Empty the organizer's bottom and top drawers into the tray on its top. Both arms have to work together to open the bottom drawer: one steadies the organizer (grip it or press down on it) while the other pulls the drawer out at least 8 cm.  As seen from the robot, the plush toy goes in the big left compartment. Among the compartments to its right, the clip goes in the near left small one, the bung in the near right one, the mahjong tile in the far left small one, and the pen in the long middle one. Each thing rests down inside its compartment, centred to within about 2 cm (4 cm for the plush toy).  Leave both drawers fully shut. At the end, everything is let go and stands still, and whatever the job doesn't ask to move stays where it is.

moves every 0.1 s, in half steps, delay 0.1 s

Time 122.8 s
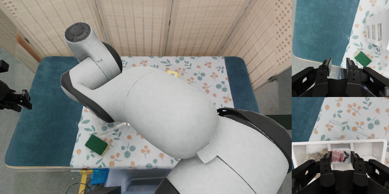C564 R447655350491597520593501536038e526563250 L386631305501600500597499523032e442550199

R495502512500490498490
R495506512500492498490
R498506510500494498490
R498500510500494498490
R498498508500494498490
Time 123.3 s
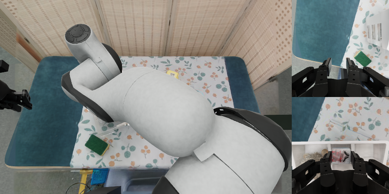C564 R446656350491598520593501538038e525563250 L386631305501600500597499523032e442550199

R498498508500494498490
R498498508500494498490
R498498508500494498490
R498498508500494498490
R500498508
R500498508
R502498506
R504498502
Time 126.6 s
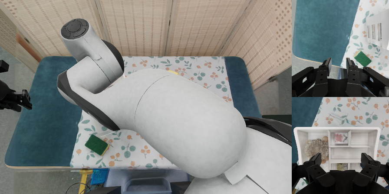C564 R451648341493598517592500538083e531558244 L386631305501600500597499523032e442550199

R544512412490502498500
R548512404490504496500
R540508422492502498500
R540504418492502498500
R544502414490502498500
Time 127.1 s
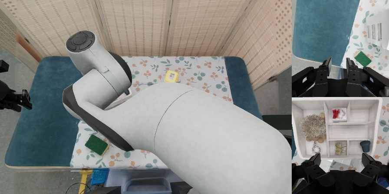C564 R458650328495599512593500537085e538554236 L386631305501600500597499523032e442550199

R548504404488504495500
R538504422490502498500
R535522423490502498500
R533540425490502498500
R533556425488504497500
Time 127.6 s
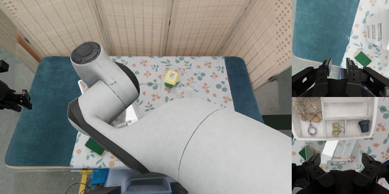C564 R465651315498600507594499535085e544551230 L386631305501600500597499523032e442550199

R525548441490504500500
R514548459492504502500
R505546474494504504500
R499544480494502504500
R495544484494502504500
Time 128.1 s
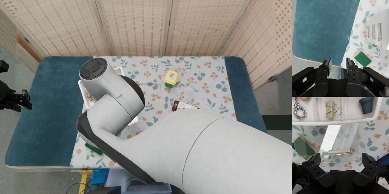C564 R470659308502600503594497534085e546550228 L386631305501600500597499523032e442550199

R493540488494502504500
R488538491494504506500
R486536493494504506500
R486536493494504506500
R486534493494504506500
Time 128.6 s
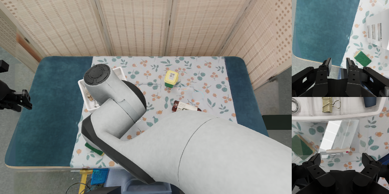C564 R471664306503600502594497534085e545550229 L386631305501600500597499523032e442550199

R486534493494504506500
R486528493494504506500
R486524493494504506500
R486518495494504506500
R484514495494504506500
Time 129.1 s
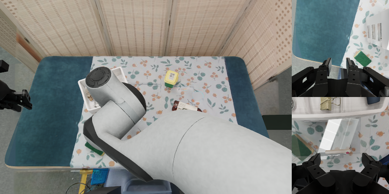C564 R471667306503600502594496534085e544551230 L386631305501600500597499523032e442550199

R484514495494504506500
R484514495494504508500
R486512497496502506500
R492510500
R496506502
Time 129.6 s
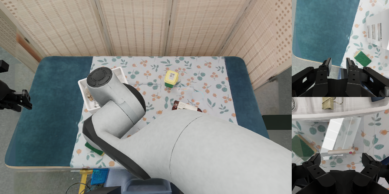C564 R470668305501600500595499532085e543551231 L386631305501600500597499523032e442550199

hold
R500496502
R500494502
R500494502
R500494500
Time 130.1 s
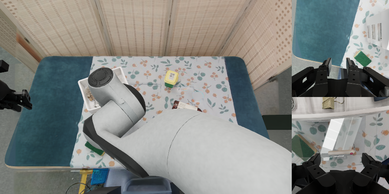C564 R469669305501600499595500532085e543551231 L386631305501600500597499523032e442550199

R500494500
R500494500
R500496500
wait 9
R502518498
R504540498504500500500
R504540498
R504554498
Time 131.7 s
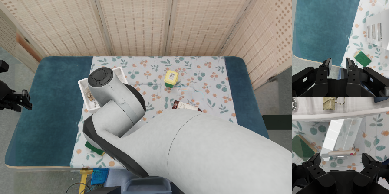C564 R469669305500600499595500533085e543551231 L386631305501600500597499523032e442550199

R504560500506500500500
R502560502
R502558504
R502550504
R500544504
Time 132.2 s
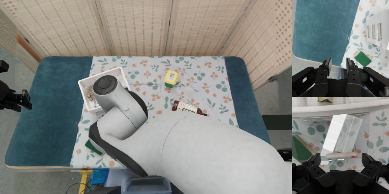C564 R470677304499600501594501533085e541552233 L386631305501600500597499523032e442550199

R500534504
R500534504
R502534502
R502536502
R502534502
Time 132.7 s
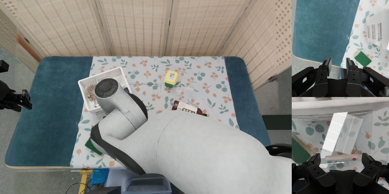C564 R470680304499600501594500533085e539553234 L386631305501600500597499523032e442550199

R502530502
R500524504
R500520504
R500518504
R500518504
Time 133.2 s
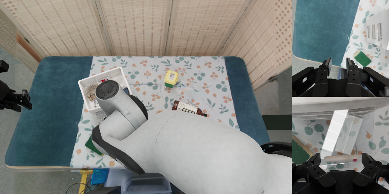C564 R470682304499600501594500533085e539553235 L386631305501600500597499523032e442550199

R502518504
R502514502
R502508504
R502502504
R502496502
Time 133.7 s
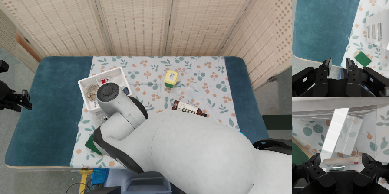C564 R470685304499600502595500533085e538553236 L386631305501600500597499523032e442550199

R502494502
R500494502
R500494500
R500494500
R500494500
R500494500
R500494500
R500494500
R500496500
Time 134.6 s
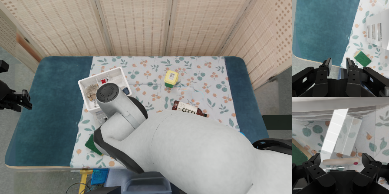C564 R470685304500600502594499533085e538554236 L386631305501600500597499523032e442550199

hold
hold
hold
hold
R502500498500500500460
R502500498500500500460
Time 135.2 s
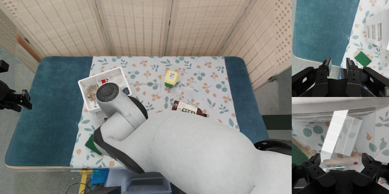C564 R470684305499600503595500533084e538553236 L386631305501600500597499523032e442550199

R502500498500500500460
R502502498498500500460
R502504498498500500460
R502504498498500500460
hold
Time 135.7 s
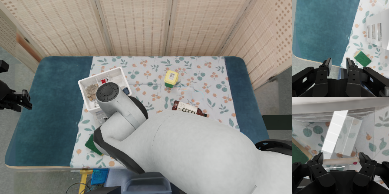C564 R470684305499600503595500533073e538553236 L386631305501600500597499523032e442550199

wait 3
R498488500
R496474504
R494450510
R491430516
R489406520
R489390522
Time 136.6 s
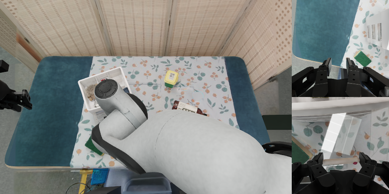C564 R470681305500600502595499532073e539553235 L386631305501600500597499523032e442550199

R489376530
R488366538500496502490
R481394559
R474428579
R468462595498496500490
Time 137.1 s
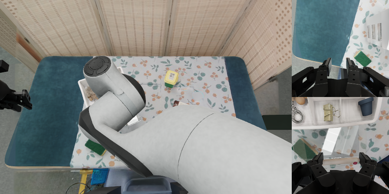C564 R469659311500600502595499532073e544551230 L386631305501600500597499523032e442550199

R470490579
R464508586494496498490
R460516592494496500490
R458514600496496500490
R460510588
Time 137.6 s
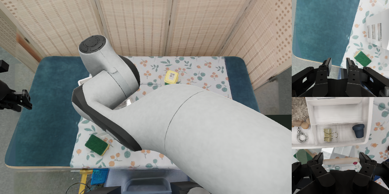C564 R466655324501600502594499533073e539553237 L386631305501600500597499523032e442550199

R462506580
R465504571
R467502563496496502490
R470500555496496504490
R472500549496496504490
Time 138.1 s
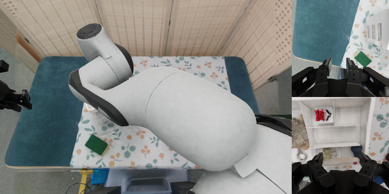C564 R463657336502600502594498534073e533558246 L386631305501600500597499523032e442550199

R474502541496498504490
R474502535
R475502531496498504490
R475500531496498504490
R475500531496498504490
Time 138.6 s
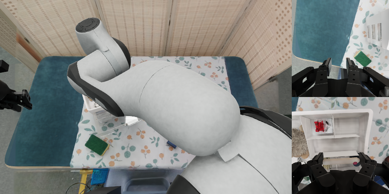C564 R461657341502600501594497534073e530561250 L386631305501600500597499523032e442550199

R477500527496498504490
R479502521496498506490
R481502515496498506490
R483500511498498506490
R484500509498498504490
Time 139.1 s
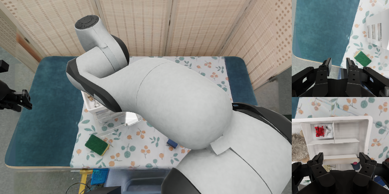C564 R461657344502600501594497534073e529562252 L386631305501600500597499523032e442550199

R484498509498498504490
R486500509
R488502507
R492502504
R494502500
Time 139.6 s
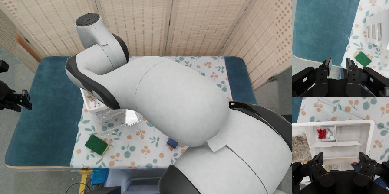C564 R459657345500600500594500535073e528563253 L386631305501600500597499523032e442550199

hold
hold
R504496498
R504498498
R504498498
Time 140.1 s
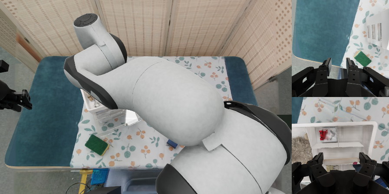C564 R458657345501600500594499535073e527564253 L386631305501600500597499523032e442550199

R504498498
R502498498
R502498498
R502498498
R502498498
R502498498
R502498498
R502498498
R502498498
R502498496
R502498496
R502500496
hold
R502502498
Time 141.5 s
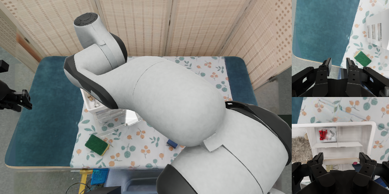C564 R458657345501600500594499535073e528564253 L386631305501600500597499523032e442550199

R502502498
R502520494
R502536492
R502548490
R498552494
R494548498
R492540504
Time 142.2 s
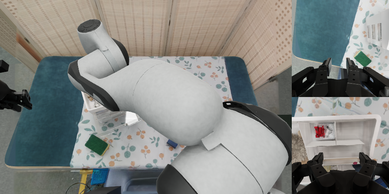C564 R460662343502600499594499535073e528564253 L386631305501600500597499523032e442550199

R490528508
R488520509
R487514511
R487512511
R490512510502502502514
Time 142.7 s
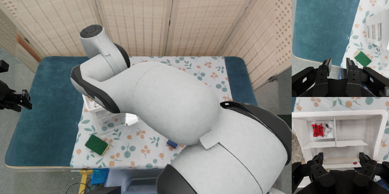C564 R460665342501600499594499535073e527564253 L386631305501600500597499523032e442550199

R494510508502502502507
R496504506500502502507
R498500504
R500496504
R500496504
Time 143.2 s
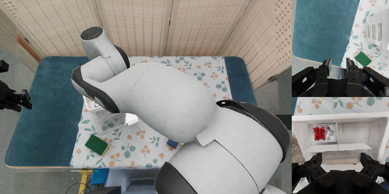C564 R459667343500600500594500534080e527565254 L386631305501600500597499523032e442550199

R500496504
R500496504
R500496504
R500496502
hold
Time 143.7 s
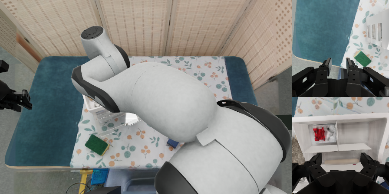C564 R459667344500600500594500533080e527565254 L386631305501600500597499523032e442550199

R498486502
R496472502
R498452492
R501438480500496498500
R502446456500494498494
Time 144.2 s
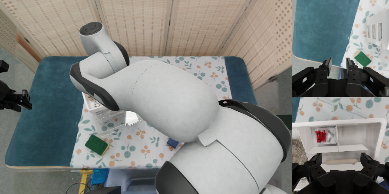C564 R458663345499600500594501533080e527564254 L386631305501600500597499523032e442550199

R505460438500494498494
R509476430500492498495
R513490433500494496500
R513502439500496496500
R508504448
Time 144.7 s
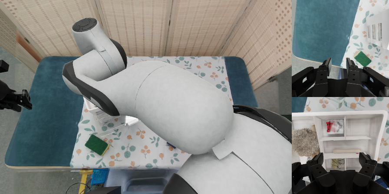C564 R456657339498600499593502536074e529562250 L386631305501600500597499523032e442550199

R504506456
R502506460
R500504464
R500504466
R500502466
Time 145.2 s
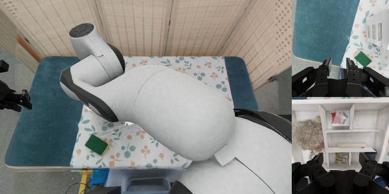C564 R455658334499600498593502537074e530561249 L386631305501600500597499523032e442550199

R503502470
R507500474
R511498478
R513498481
R513498481
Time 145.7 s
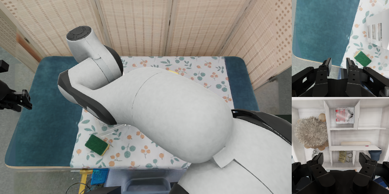C564 R453659332499600498593502537074e529560248 L386631305501600500597499523032e442550199

R513498483
R513500487
R512502495
R508504500
R504506506
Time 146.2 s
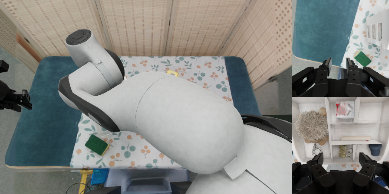C564 R454658329499600500593501537074e531559245 L386631305501600500597499523032e442550199

R502504508
R498502508
R496502506
R494502504
R494502504
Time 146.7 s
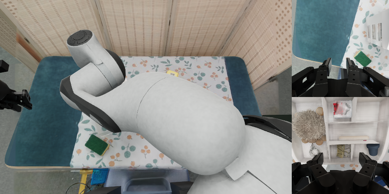C564 R456658329500600500593500537074e532558245 L386631305501600500597499523032e442550199

R494502504
R496502506
R496502506
R496502506
R496502506
R496500506
R498500504
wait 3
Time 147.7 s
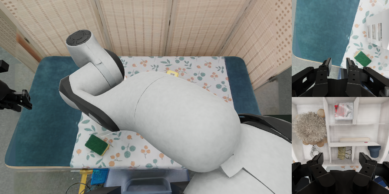C564 R455659330500600500593500537074e531559246 L386631305501600500597499523032e442550199

hold
R504512498
R506524498
R506530498
R508534500
R510532500
R510526498
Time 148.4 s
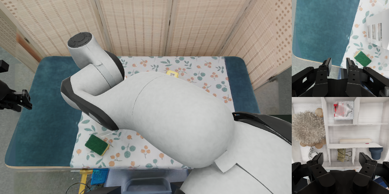C564 R455662331501600500593500537074e530560247 L386631305501600500597499523032e442550199

R510516496
R510510494
R514504497
R520502499
R520502499
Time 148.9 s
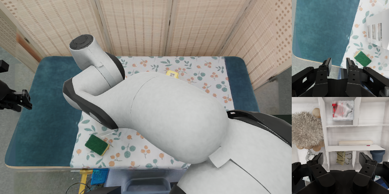C564 R455664331501600499593499536074e529560248 L386631305501600500597499523032e442550199

R524502499
R526502499
R524502497
R520502495
R516500493
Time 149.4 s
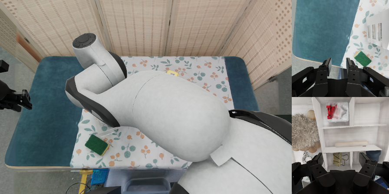C564 R457664333501600500594499535074e529560248 L386631305501600500597499523032e442550199

R514500491502494502500
R515498489
R513496489
R508494490
R502494494
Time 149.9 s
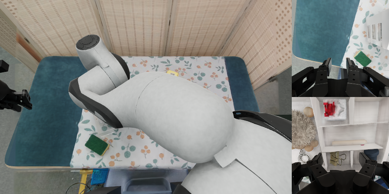C564 R459665332500600500593500537074e531560247 L386631305501600500597499523032e442550199

R498496498
R496500500
R496502502
R496504504
R498504504
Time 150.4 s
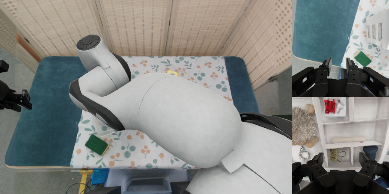C564 R459664331500600500593500538074e532559246 L386631305501600500597499523032e442550199

R498504504
R498504504
R496504504
R496504504
R496504504
R496504504
R496502504
R496500504
R496498504
R498496504
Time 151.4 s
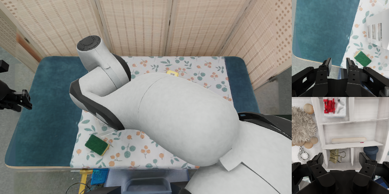C564 R459665331500600500593500538074e531559247 L386631305501600500597499523032e442550199

R498496504
hold
hold
hold
hold
hold
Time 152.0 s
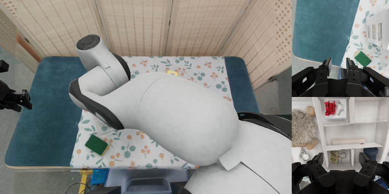C564 R459664332500600501593500538074e531559247 L386631305501600500597499523032e442550199

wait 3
R498486496
R496472496
R499442478502500500500
R504418462506500500500
R515430433512500499506
R526448407518500499506
